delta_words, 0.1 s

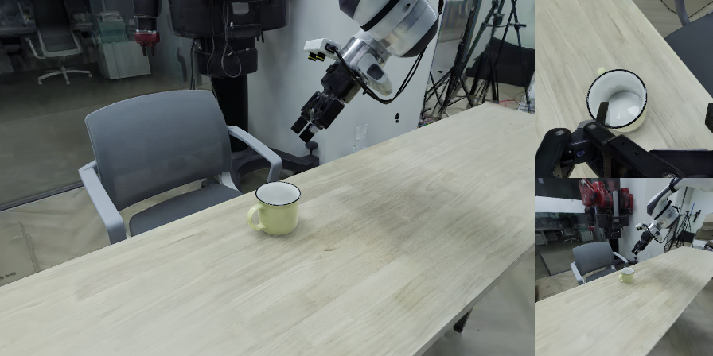R 62 286 671, -64 74 -22, -12 19 98, 84. Camera 473, -1 50 86, 100 1 0

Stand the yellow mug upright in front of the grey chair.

R right 7 down 9 near 6 ccw 1 tipright 1 open 1
